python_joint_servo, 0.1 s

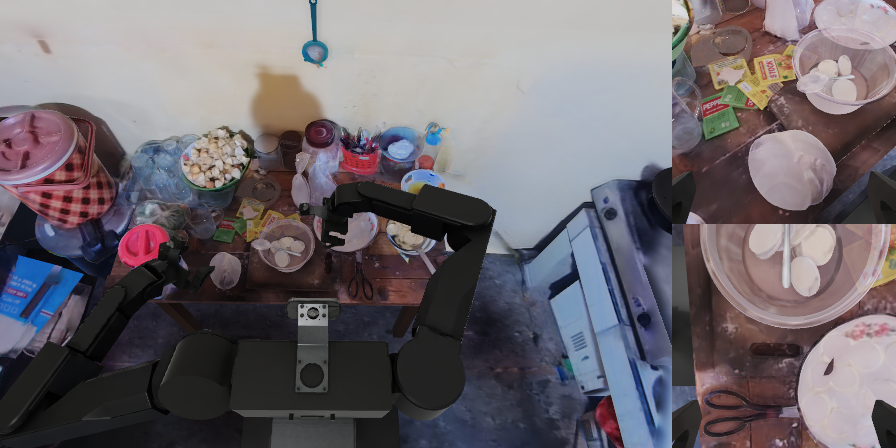R joints -85 24 100 -85 -82 27 60, 450 -17 199, -1 29 -96, 100 -1 -1, 99. L joints -28 -69 15 118 67 -16 -32, 341 331 228, 66 -49 -57, -59 -80 0, 99. Camera -131 -30 1219, 51 -1 -86, 1 -100 1
right.servo_j([-1.491, 0.417, 1.747, -1.481, -1.425, 0.472, 1.048])
right.gripper.move(0.099)
left.servo_j([-0.482, -1.210, 0.270, 2.057, 1.162, -0.276, -0.554])
left.gripper.move(0.099)

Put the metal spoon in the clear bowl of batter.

right.servo_j([-1.499, 0.423, 1.748, -1.495, -1.422, 0.473, 1.048])
right.gripper.move(0.100)
